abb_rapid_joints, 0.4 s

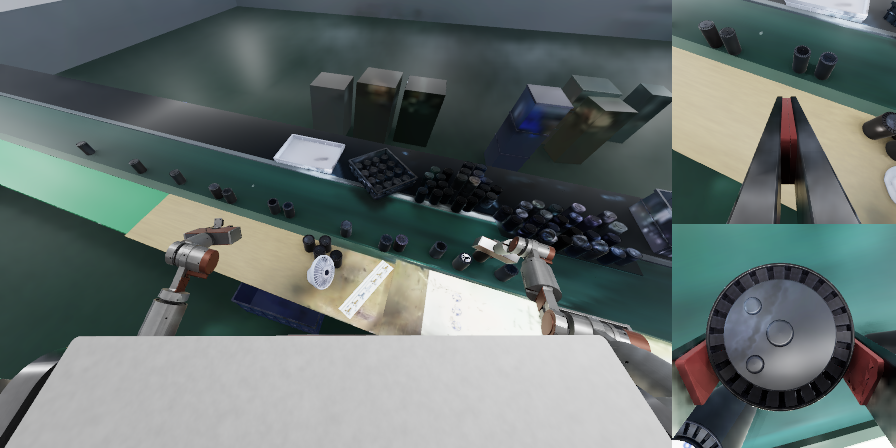R joints 124 -64 -78 -30 12 44 7, 565 -715 77, 38 -27 -88, -57 -82 0, 61. L joints -84 -88 105 -114 12 62 -18, 556 421 294, 74 1 -68, 3 -100 2, 0. Torso joints 272. Base. Camera 62 2 1005, 59 0 -81, 0 -100 0
T_ROB_R: MoveAbsJ [124.4,-63.6,-78.3,-30.4,11.8,43.6,6.6], vmax, fine, tool0;
T_ROB_R: g_MoveTo 60.6;
T_ROB_L: MoveAbsJ [-84.0,-88.3,104.6,-114.2,12.5,62.2,-18.2], vmax, fine, tool0;
T_ROB_L: g_MoveTo 0.0;
Set_torso [272.1];
Set_base [0.0,0.0,0.0];

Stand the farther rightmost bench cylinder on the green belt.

T_ROB_R: MoveAbsJ [126.3,-63.7,-78.3,-23.5,11.9,38.4,5.1], vmax, fine, tool0;
T_ROB_R: g_MoveTo 19.8;
